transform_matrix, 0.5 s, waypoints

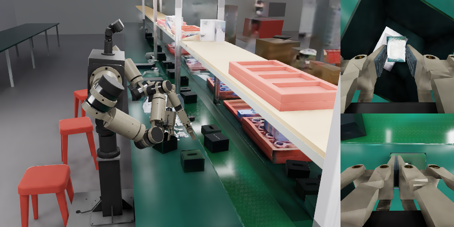R 431 -238 157, 44 0 -90, 0 -100 0, 0. L 308 -29 43, -17 -30 -94, -86 51 0, 30. Camera 93 -1769 858, 13 93 -34, 99 -14 0
right matrix: 0.898 0.001 0.439 0.431 0.000 -1.000 0.003 -0.238 0.439 -0.003 -0.898 0.157; gripper: 0.000
left matrix: -0.477 -0.862 -0.173 0.308 -0.810 0.507 -0.295 -0.029 0.342 -0.001 -0.940 0.043; gripper: 0.030

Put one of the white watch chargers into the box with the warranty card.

right matrix: 0.899 -0.002 0.438 0.431 0.000 -1.000 -0.004 -0.238 0.438 0.004 -0.899 0.158
left matrix: -0.476 -0.863 -0.172 0.307 -0.811 0.506 -0.293 -0.029 0.340 0.000 -0.941 0.042; gripper: 0.045
